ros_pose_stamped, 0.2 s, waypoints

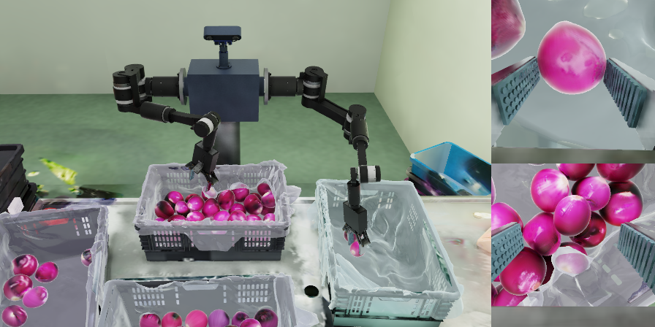R 388 -103 215, -11 -22 -97, -57 -79 25, 83. L 608 537 67, 7 16 -98, 89 43 13, 60. Base. Camera 1845 88 1321, -83 0 -56, 0 100 0
right_pose: {position: {x: 0.3879, y: -0.1030, z: 0.2154}, orientation: {x: 0.945, y: -0.303, z: -0.021, w: 0.123}}
right_gripper: {position: 0.0827}
left_pose: {position: {x: 0.6076, y: 0.5368, z: 0.0667}, orientation: {x: -0.527, y: -0.845, z: -0.087, w: 0.016}}
left_gripper: {position: 0.0601}
base: {forward: 0.0000, left: 0.0000, turn_left: 0.000}

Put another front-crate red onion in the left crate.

right_pose: {position: {x: 0.3881, y: -0.1032, z: 0.1954}, orientation: {x: 0.945, y: -0.303, z: -0.021, w: 0.123}}
right_gripper: {position: 0.0840}
left_pose: {position: {x: 0.6076, y: 0.5375, z: 0.0665}, orientation: {x: -0.529, y: -0.844, z: -0.092, w: 0.016}}
left_gripper: {position: 0.0844}
base: {forward: 0.0000, left: 0.0000, turn_left: -0.001}
